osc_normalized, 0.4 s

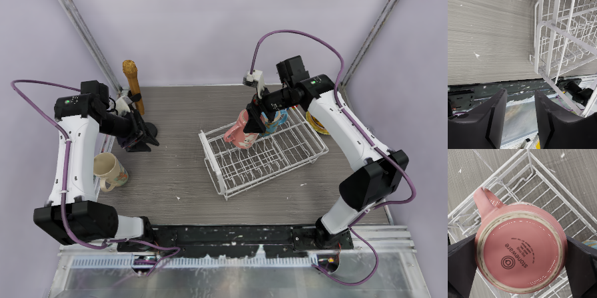R 332 -56 262, 15 79 -60, 94 -31 -17, 86. L 249 256 256, 29 -41 -86, 31 -81 50, 33. Camera -113 16 856, 49 2 -87, -1 -100 -2

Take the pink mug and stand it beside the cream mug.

[-0.152, -0.051, 0.131, 0.189, -0.011, -0.081, -0.35, -0.012, -0.163, 0.111, -0.158, 0.018, 0.027, 0.23]
